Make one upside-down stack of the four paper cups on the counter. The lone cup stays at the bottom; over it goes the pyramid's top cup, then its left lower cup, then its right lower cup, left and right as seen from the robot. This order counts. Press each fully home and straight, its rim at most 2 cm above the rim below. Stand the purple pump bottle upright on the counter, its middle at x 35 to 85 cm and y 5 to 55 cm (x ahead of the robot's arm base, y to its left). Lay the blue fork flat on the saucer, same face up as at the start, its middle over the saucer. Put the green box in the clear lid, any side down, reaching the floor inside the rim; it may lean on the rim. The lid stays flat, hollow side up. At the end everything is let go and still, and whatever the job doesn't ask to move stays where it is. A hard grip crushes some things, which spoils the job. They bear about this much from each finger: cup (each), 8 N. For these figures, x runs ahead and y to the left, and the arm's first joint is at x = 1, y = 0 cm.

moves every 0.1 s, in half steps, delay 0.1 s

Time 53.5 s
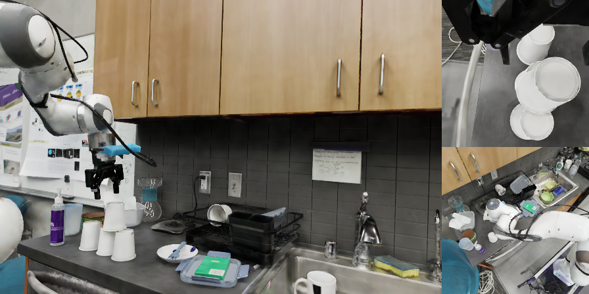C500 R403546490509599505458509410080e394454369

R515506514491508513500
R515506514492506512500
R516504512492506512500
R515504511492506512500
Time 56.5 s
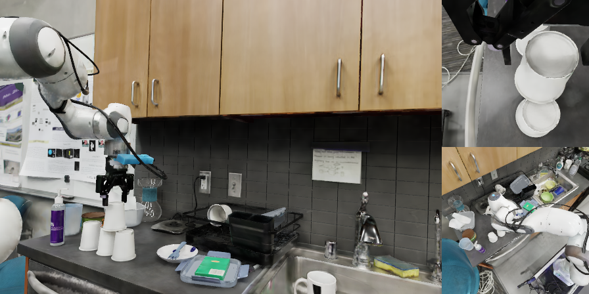C500 R407553491500600498452498412067e395457376

R504530507
R504526507
R504528507
R504528507
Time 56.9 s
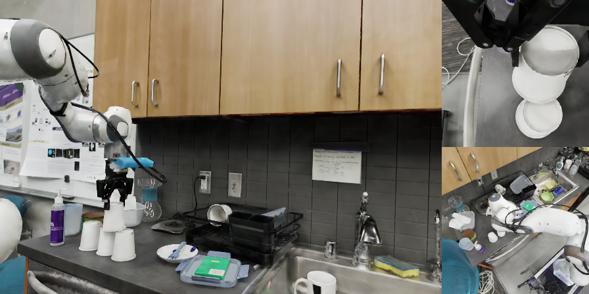C500 R407556491500600498452498413062e395457377

R504526507
R504520507
R504516507
R504512507
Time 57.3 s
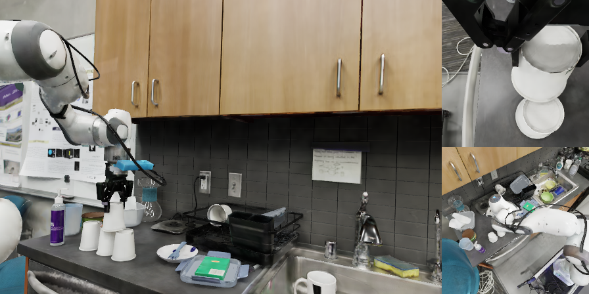C500 R407557491500600498451498413062e395457378

R504512507
R504512507
R504512504
R501510501
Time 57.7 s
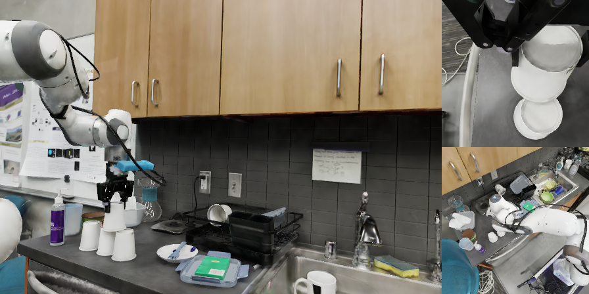C500 R408558492499600499451499413062e395457378

R500508500
R499508499
R499508499
R499506499
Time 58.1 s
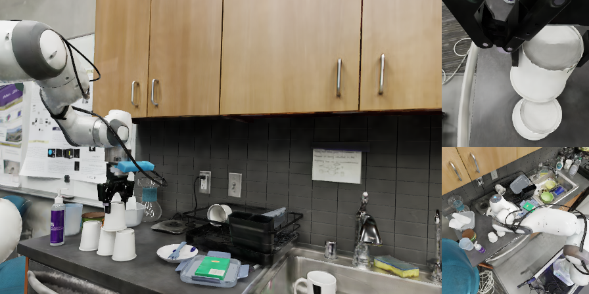C500 R408558492499600500452499413062e395457378

R500506500
R500504500
R500504500
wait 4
R500484500
R500464500
R474458514
R450452527
R437450532
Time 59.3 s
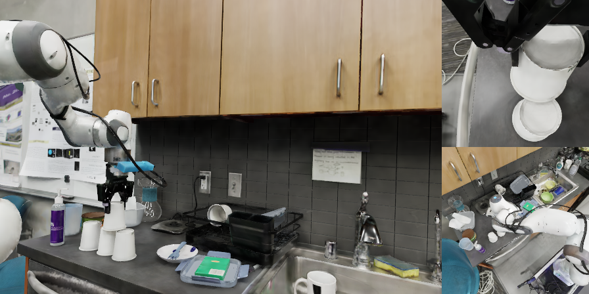C500 R406557493499600501453500412062e394458378

R425460539
R421474544
R424484546496504496500
R434488542494506497500
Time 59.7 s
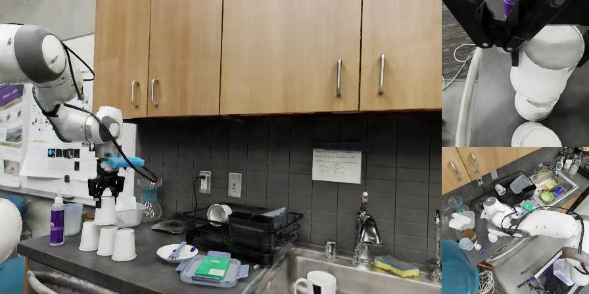C500 R394555498498600502454501411062e392459380

R446486537494506497500
R457482531494506497500
R467478527497506497500
R471476522497506497500
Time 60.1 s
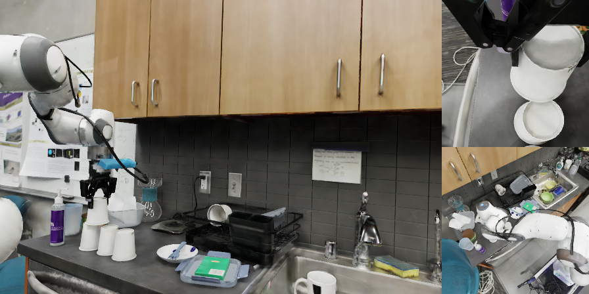C500 R387557503499600501454501411062e390461385

R474474516497506497500
R475474515496506499500
R476476514494506497500
R476476514494506497500
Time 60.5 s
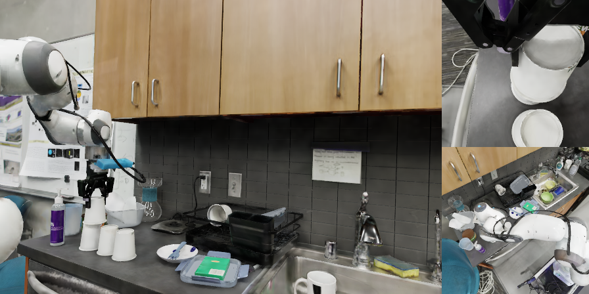C500 R384557504499600502454501411062e390463387

R476478514497506497500
R481478509497506497500
R486476506497506497500
R490474505497506497500
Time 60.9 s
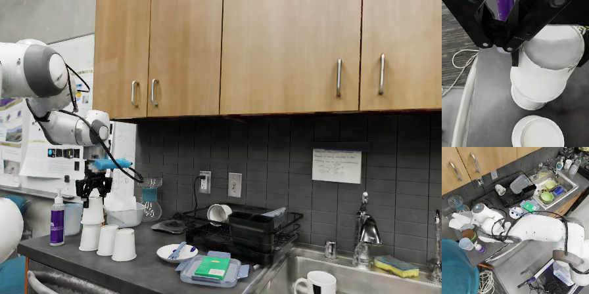C500 R382557506499600501454501411062e389463388

R494474503497506497500
R494474503497506497500
R494474503497506497500
R496478502
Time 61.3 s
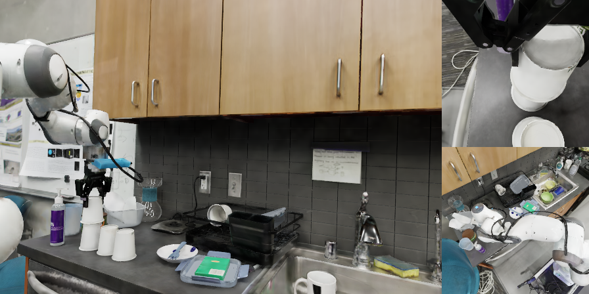C500 R382556506499600501453500412062e389464388

R499486501
R503494500
R506502500
R508504500
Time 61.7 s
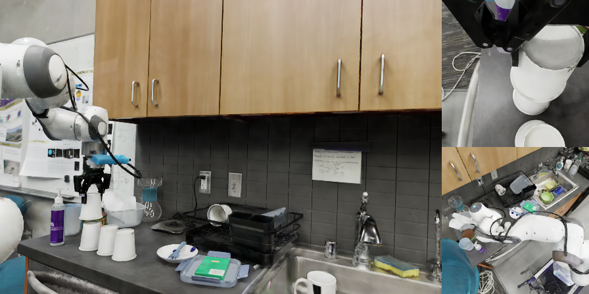C500 R381554506499600500451500413062e388464388

R506504500
hold
hold
hold
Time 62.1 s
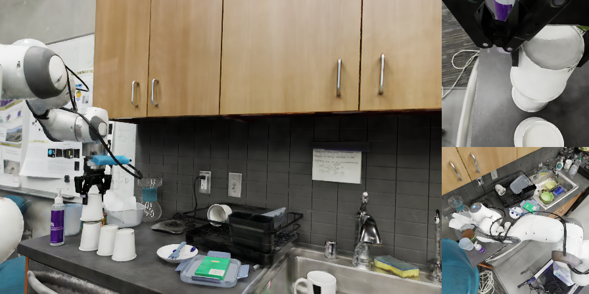C500 R381554506500600500452500413062e388464389

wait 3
R501528499
R501558499
R501558499
R501574499
R500574500
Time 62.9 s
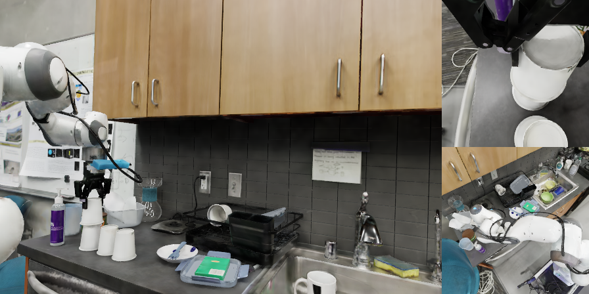C500 R382561506501600499452499413062e388465390

R499572499
R497564497
R497554497
R497544497
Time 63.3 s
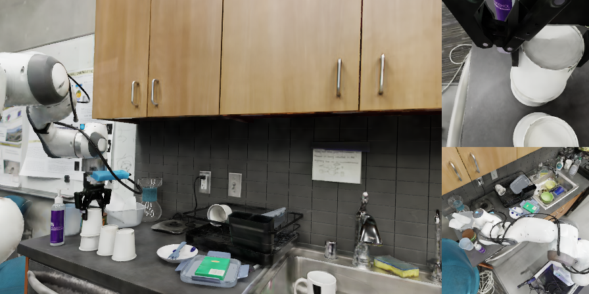C500 R382570506501600499451499413062e387467393

R494536497
R494530497
R494528497
R494526497
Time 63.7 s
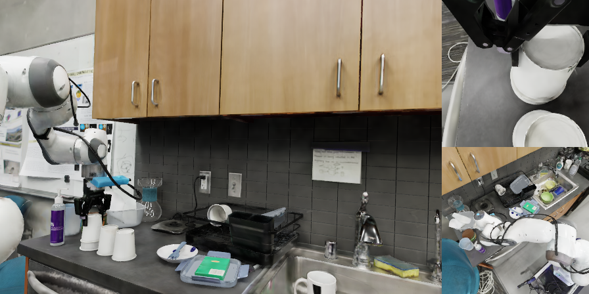C500 R382574506502600499451500413062e387468394

R494526497
R491524497
R491520497
R491514497
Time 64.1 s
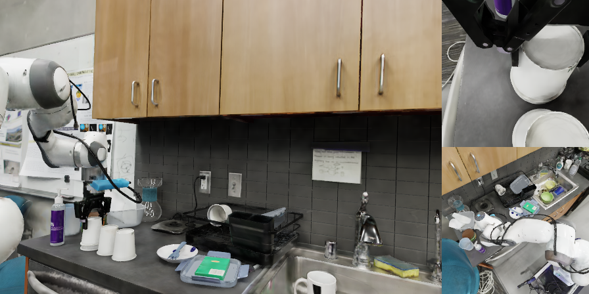C500 R382577506502600499451500413062e387469394

R493510499
R493510499
R493510499
R493510496
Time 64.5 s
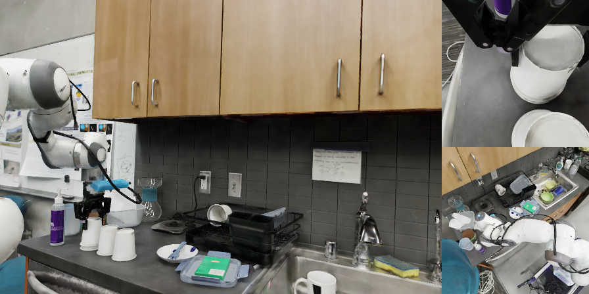C500 R382577506502600499451500413062e387469394

R494510495
R496510493
R496508493
R496508493
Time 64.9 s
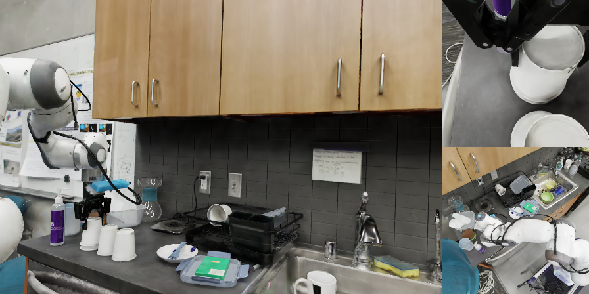C500 R382577506501600500451501413062e387469394

R496508493
R496508493
R496508493
R496508493
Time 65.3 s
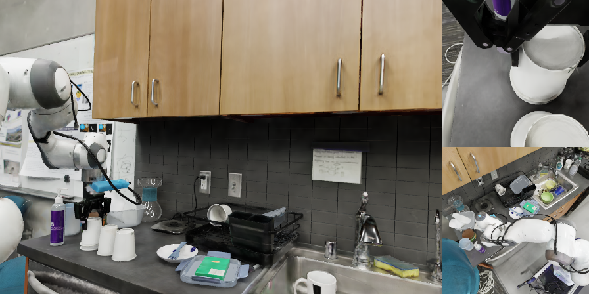C500 R382577506501600501451501413062e387468394

R496508493497498503518
R496508493497498503518
R497506494499498501515
R499500501500500503505
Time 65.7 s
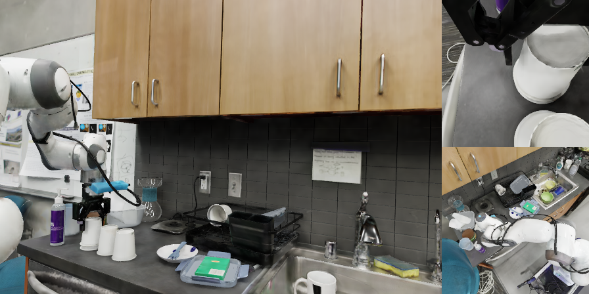C500 R381579505501600499452500412081e387468394

R502494504
R502492504
R502492504
R502492504
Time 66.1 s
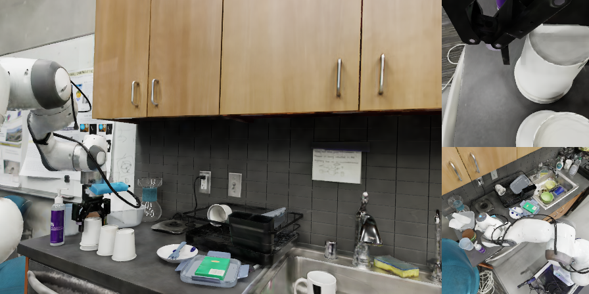C500 R382579505500600500451499413080e388469394

R499492504
R499494501
R500496500
R500468500
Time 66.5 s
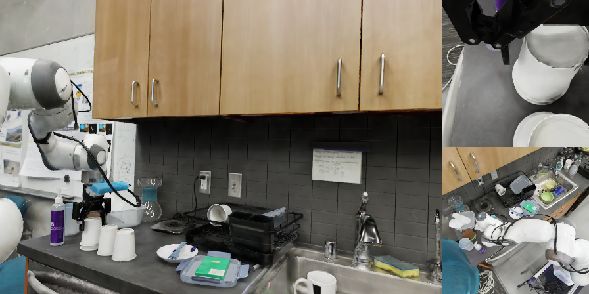C500 R381578506499600500452500412080e388468394

R501440501
R527426489
R553424473
R572450458
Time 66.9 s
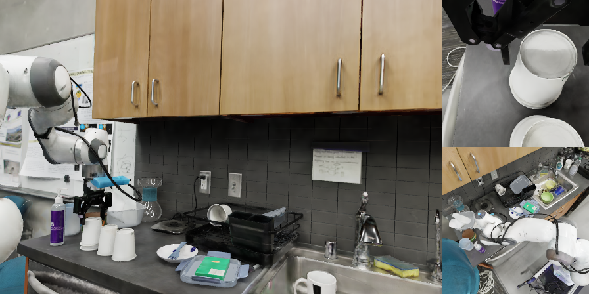C500 R383570507499600501452500412080e389467392

R579478451
R570502445
R558512447
R544512453
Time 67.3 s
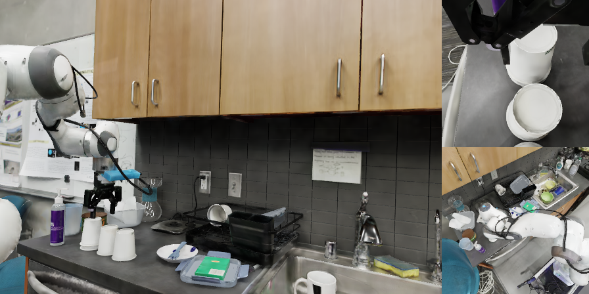C500 R394567502498600500451499413080e392464388

R534508463
R529506469
R526504475
R525504477
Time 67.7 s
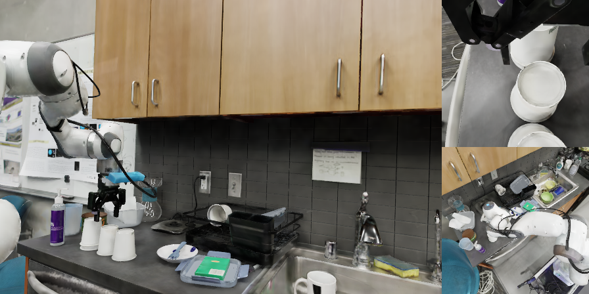C500 R398568499498600499452498412080e393462387

R525502477
R526502478
R522502479
R518502484
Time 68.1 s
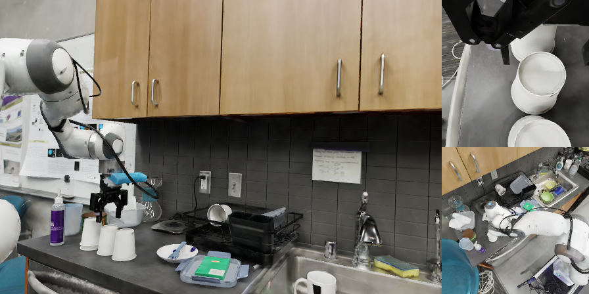C500 R400569498498600499452498412080e394462386

R512502484
R509502487
R508502488
R508500488
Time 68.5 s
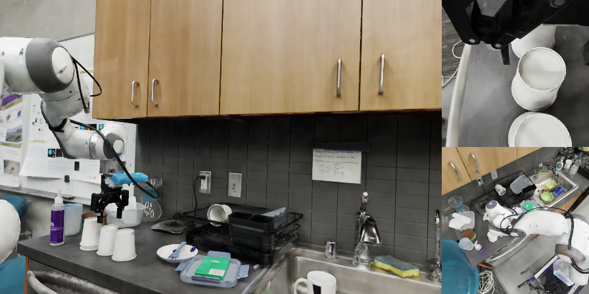C500 R401569497498600499452498412080e394461385

R508500488
R507500490
R505500491
R503500494
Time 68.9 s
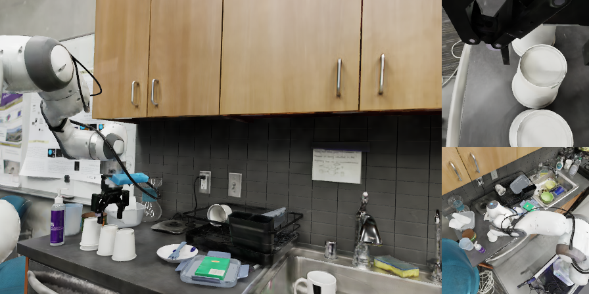C500 R402569496498600500451499413080e394461384

hold
hold
hold
hold
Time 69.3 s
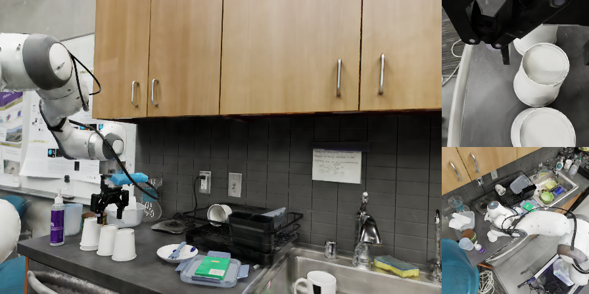C500 R402569495499600500452499412080e394460383

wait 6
R499514504
R499528504
R499542504
R499550504
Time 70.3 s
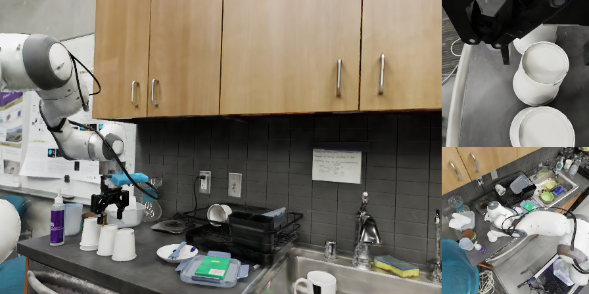C500 R402570495500600500452500412080e394461384

R499544504
R496538504500500500482
R496530504500500500482
R496522504500500500486
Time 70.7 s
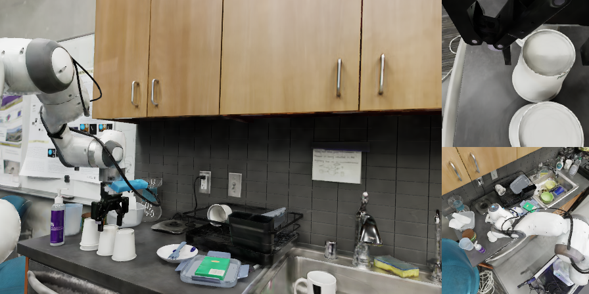C500 R402576495500600500452500412066e394462386

R496520504
R496522504
R496522504
R496524504
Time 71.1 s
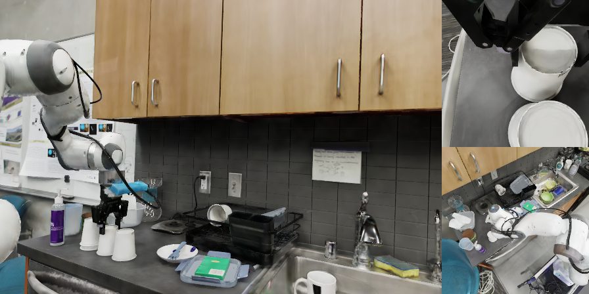C500 R402578495500600500452500412063e394463387

R496526504
R496524504
R494520503
R494514503
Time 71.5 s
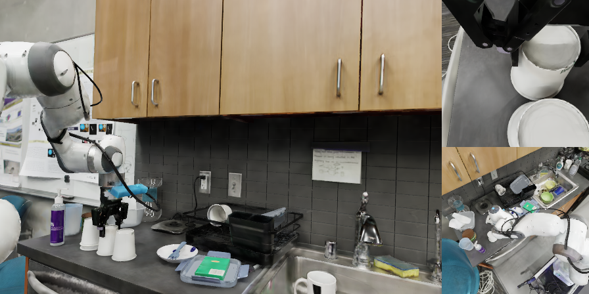C500 R402580496501600500452500412063e394463388

R494510503
R494508503
R494508503
R494508503
R497506503
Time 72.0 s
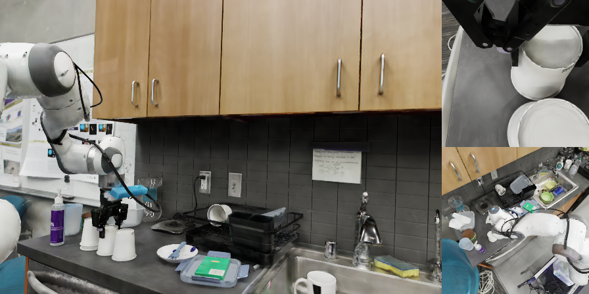C500 R402580496501600500452500412063e394463388

R497506503
R499504501
R499504501
hold
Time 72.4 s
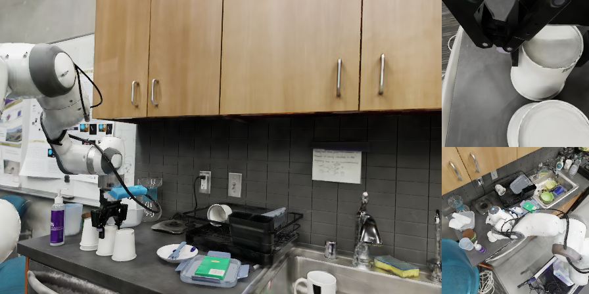C500 R402581496500600500452500412063e394463388

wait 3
R499506501
R499510501
R499510501
R499508501
R499508501
R500508500
R500508500
R500508500
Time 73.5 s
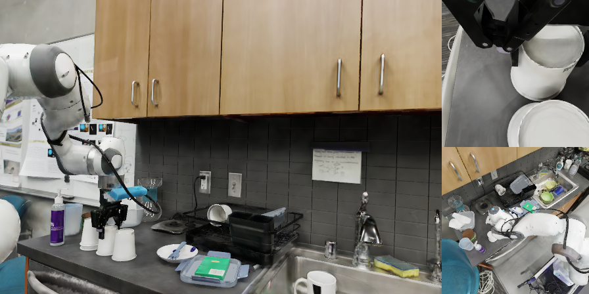C500 R402581496500600500452500412063e394463388

R500508500
R500506500
R500506500
R500506500
R500506500
R500506500
R500506500
R500506500
R500506500
R500506500
R503466500
R504426498
R506378497
R508336491
R507354487
R509344481
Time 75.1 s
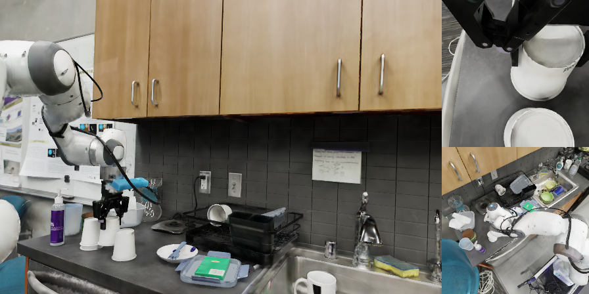C500 R402568498499600501452500412063e394462385

R511342477
R501342482
R491342489
R469396501
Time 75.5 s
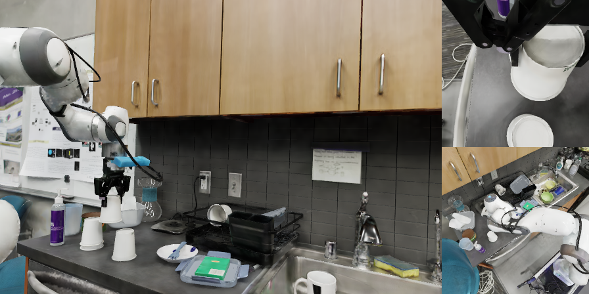C500 R401549498498600501452500412063e395459381

R451450512
R458488510
R455512516494500495500
R460516520497500494500
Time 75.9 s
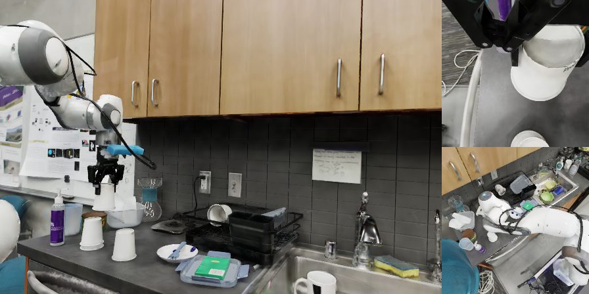C500 R393545500497600501452499412063e394459381

R461512524
R474500519
R479492519
R484488518
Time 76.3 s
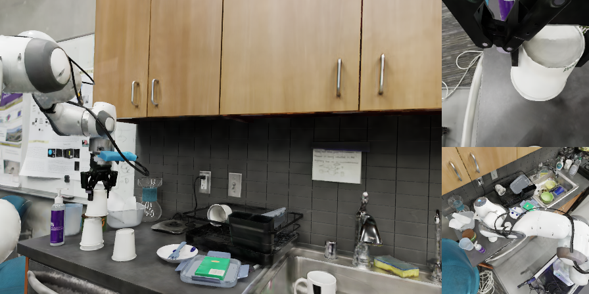C500 R387551503497600499452498413063e392462385

R488486516
R489486515503498494500
R491486513503498494500
R492484512503500494500
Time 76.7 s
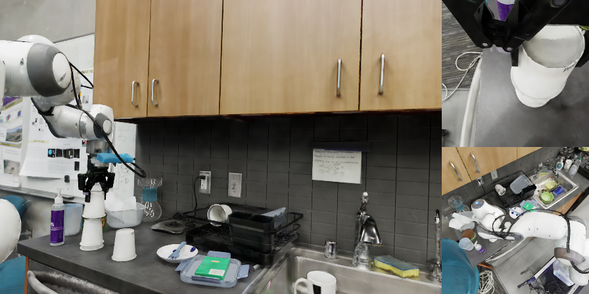C500 R384552505497600499452498412063e391463387

R492484512503500494500
R492484512503500494500
R496482510503498494500
R499480507503498494500
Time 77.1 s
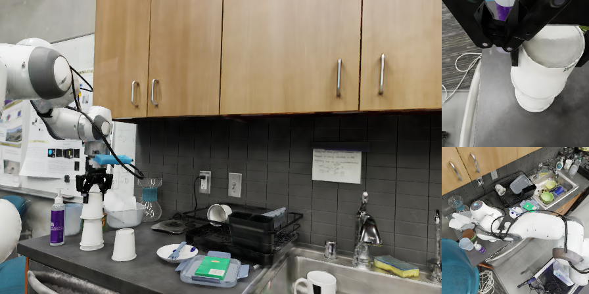C500 R382554506497600499452498413063e391464389

R504478504503498494500
R506476503503500494500
R509474503503500494500
R509474503503500494500
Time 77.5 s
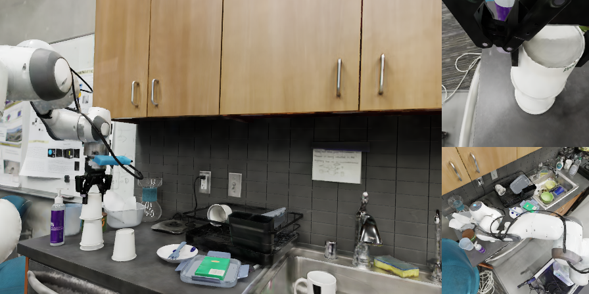C500 R381554506498600499452498413063e390464389

R506476500
R504482496
R503488491
R504494487
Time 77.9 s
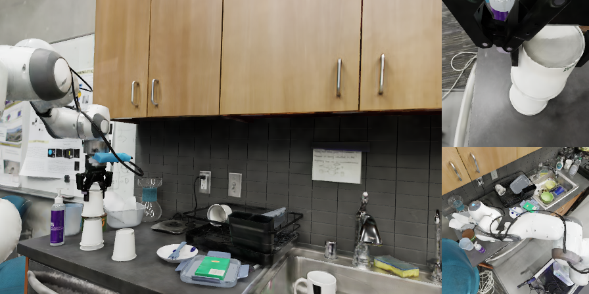C500 R382551508499600501452500412063e390464389

R505496488
R504498490
R501500493
R500500494
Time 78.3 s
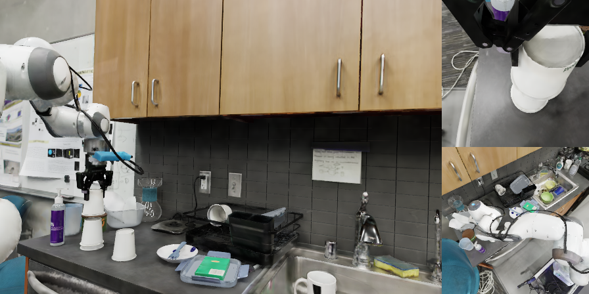C500 R382551507500600500451500413063e390464389

R498502496
R498502496
R500502497
hold
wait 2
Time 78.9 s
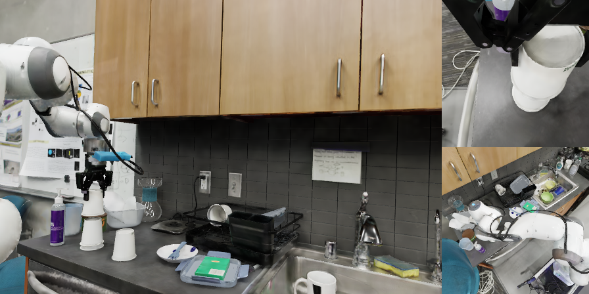C500 R382551506500600500452499413063e390464388

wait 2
R499532501
R499562501
R499558504
R499570507
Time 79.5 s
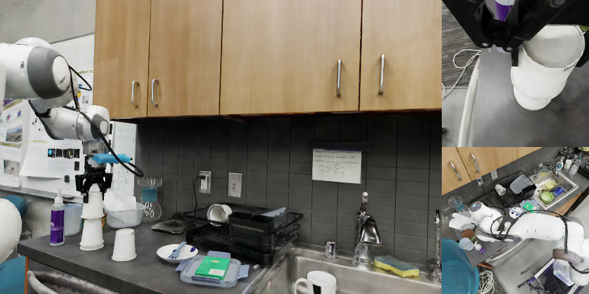C500 R382555505500600499451499413063e390464388

R498572511
R498572514
R496570516
R496560516
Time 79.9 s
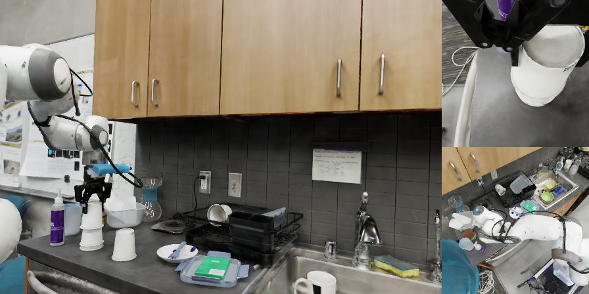C500 R383564504500600499451499413063e390465390

R495550517
R495540517
R495534517
R495530517
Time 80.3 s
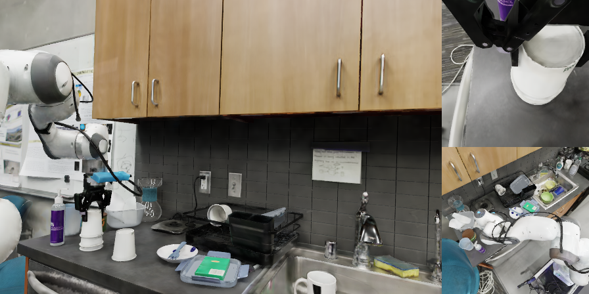C500 R383570504500600499451499413063e390466391

R495530517
R495530517
R495530517
R495524517
